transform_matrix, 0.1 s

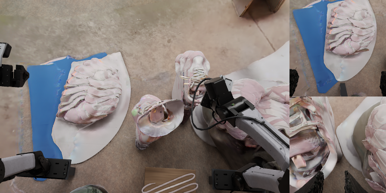R 313 -275 467, 51 -4 -86, -27 -96 -11, 26. L 280 439 664, 46 -3 -89, -4 -100 2, 94. Camera -22 -20 1319, 36 2 -93, 6 -100 0
right matrix: 0.814 -0.270 0.515 0.313 -0.289 -0.956 -0.044 -0.275 0.504 -0.113 -0.856 0.467; gripper: 0.026
left matrix: 0.885 -0.038 0.464 0.280 -0.026 -0.999 -0.031 0.439 0.465 0.015 -0.885 0.664; gripper: 0.094

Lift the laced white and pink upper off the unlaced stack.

right matrix: 0.812 -0.270 0.517 0.324 -0.288 -0.957 -0.047 -0.273 0.507 -0.111 -0.855 0.454; gripper: 0.025
